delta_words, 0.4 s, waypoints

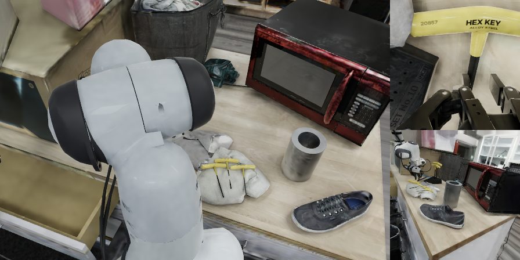R -184 829 688, -21 92 32, -86 -2 -51, 31. Camera 854, 0 76 66, 100 1 0

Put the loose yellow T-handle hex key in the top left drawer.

R right 3 down 8 away 9 tipaway 1 tipright 1 open 1
